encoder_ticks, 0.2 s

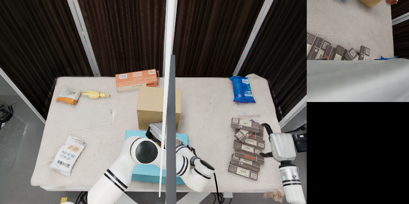R joints 8 -62 5 -91 -86 83 -5, 365 -401 202, 48 51 -71, 83 1 56, 106, tips -24 62 142, -31 155 142, -31 76 88, -43 78 70, -59 76 60. L joints -127 -103 -31 -70 -69 106 80, 340 26 193, -9 17 -98, 95 30 -4, 40, tips -1 88 124, 17 119 148, 19 75 87, 34 77 76, 49 78 63. Camera -33 17 1200, 49 2 -87, 3 -100 -1
2136,1342,2109,1012,1074,2994,1990,106,-24,62,142,-31,155,142,-31,76,88,-43,78,70,-59,76,60,603,876,1694,1255,1261,3251,2961,40,-1,88,124,17,119,148,19,75,87,34,77,76,49,78,63

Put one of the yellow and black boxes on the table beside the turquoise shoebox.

2136,1342,2109,1012,1074,2994,1990,106,-24,62,142,-31,155,142,-31,76,88,-43,78,70,-59,76,60,664,1006,1685,1084,1282,3203,3021,16,-1,88,124,17,119,148,19,75,87,34,77,76,49,78,63
